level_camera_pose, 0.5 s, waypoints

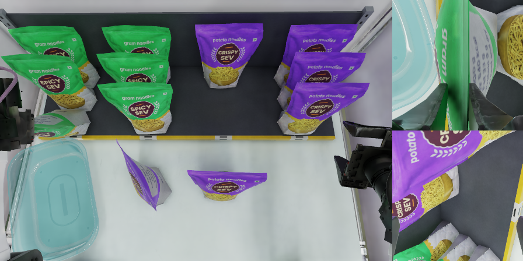R 331 575 163, 22 69 69, 0 70 -71, 85. L -446 625 220, -61 75 27, 1 -32 95, 15. Camera 902, -1 95 32, 100 1 0
R583644291522569569500570429085 L388656305439575527501468595015

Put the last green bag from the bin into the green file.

R583644291522569569500570429086 L388658306439575525502470595054
